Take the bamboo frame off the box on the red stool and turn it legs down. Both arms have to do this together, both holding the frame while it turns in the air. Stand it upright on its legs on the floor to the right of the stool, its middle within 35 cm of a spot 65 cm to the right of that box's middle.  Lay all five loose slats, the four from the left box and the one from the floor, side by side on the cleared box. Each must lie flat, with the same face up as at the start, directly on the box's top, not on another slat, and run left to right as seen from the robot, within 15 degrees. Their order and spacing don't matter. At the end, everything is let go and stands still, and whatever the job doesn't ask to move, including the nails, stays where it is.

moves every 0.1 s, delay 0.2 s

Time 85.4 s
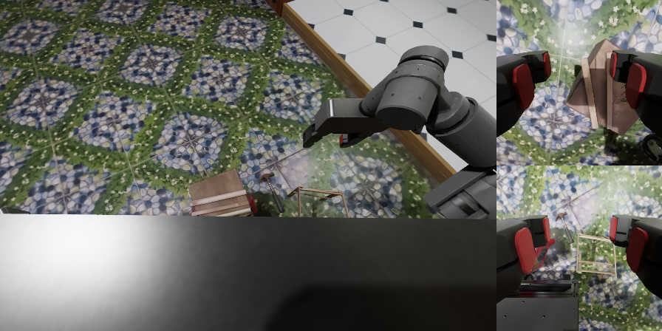C564 R566672356500596528600500499106e617599294 L291747284490599509576502566106e355616238 E500565

L470529495501491500500
L482521502502495501500
L493517504
L499512504
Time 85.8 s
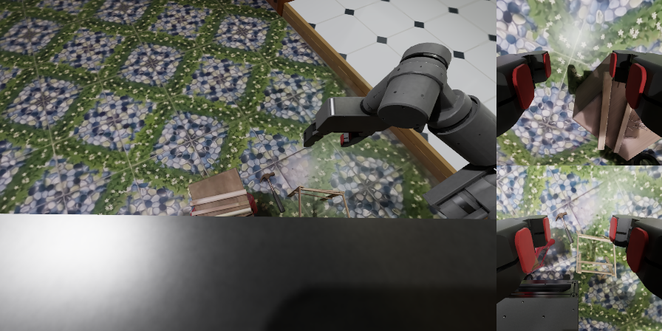C564 R567671357501596528600500499106e617599295 L279758281488599509566501575106e346608252 E500565

L500512501
R500497500 L500506500
R500498500 L500503500
R500496500
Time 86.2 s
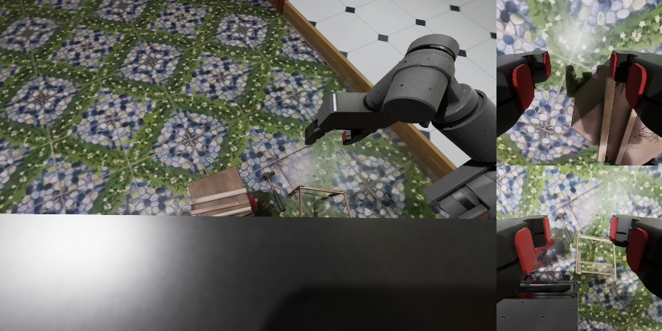C564 R570668357501596528600500499106e620597296 L283758283489599509566500575106e347605257 E500565

R500496500
R500497500
hold
hold
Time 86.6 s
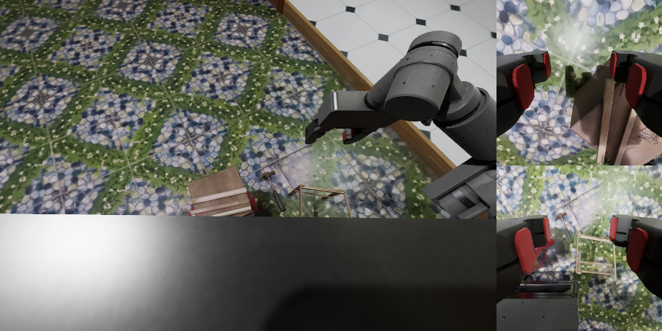C565 R568667355501596528600500498106e617598294 L280758282489599510566500575106e345606255 E500565

hold
hold
L500505500
L500510500
L501513500
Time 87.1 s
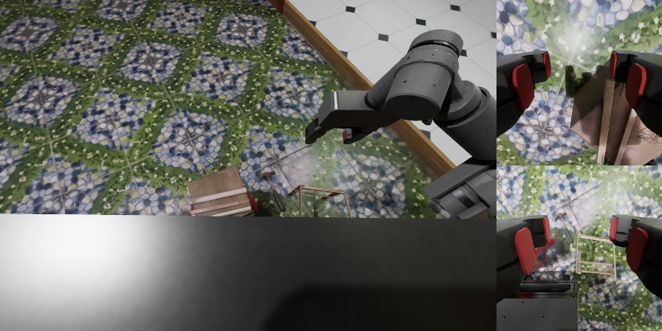C565 R568667355501596528600500498106e617598294 L280759282489599510566500575106e345607255 E500565

L501514499e497511502
L502510499
L503507498
R500497500 L506503494
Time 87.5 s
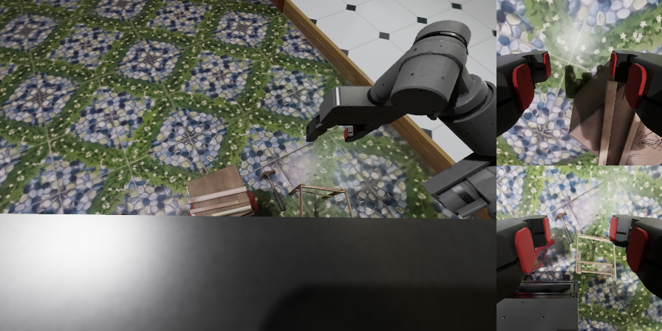C565 R570667353501596528600500498106e618598294 L283762282489599510567500575106e347608254 E500565

R500497500 L509501491
R500496500 L512499489
R500498500 L511499490
L511499490
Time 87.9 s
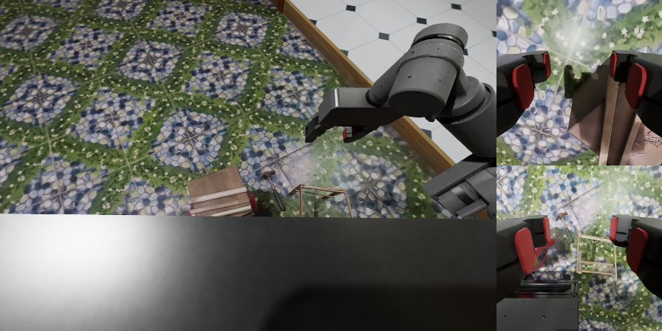C565 R567664354500596528600500499106e617595295 L284762279489599510566500575106e347607253 E500565

R500503500 L511499490
R500504500 L511499490
R500505500 L511499490
R500505500 L512499490
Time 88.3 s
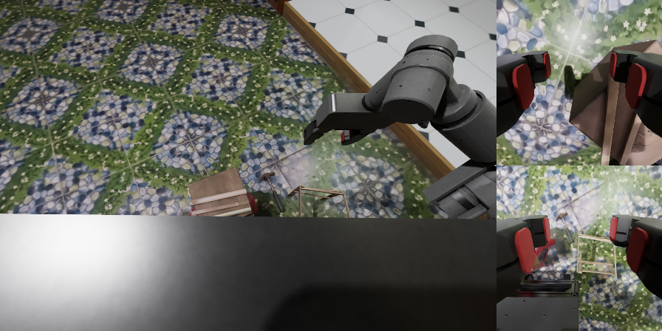C564 R568667354500596528600500498106e618596293 L289766276489599510566500575106e351610251 E500565

R500505500 L512499490e523526457
R500505500e500507502 L506496495e521529457
R501507500 L497495487e510516476
R500504500 L497486495
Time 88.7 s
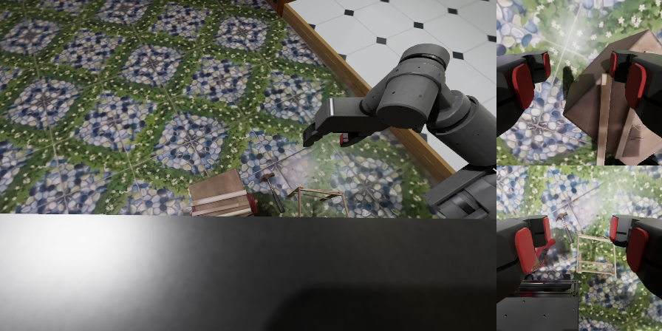C564 R567672357501596528600500499106e617599294 L293770274489599511566499576106e355616243 E500565

L498479502
L513478492499500499500
L528480483
L542485474498501498500
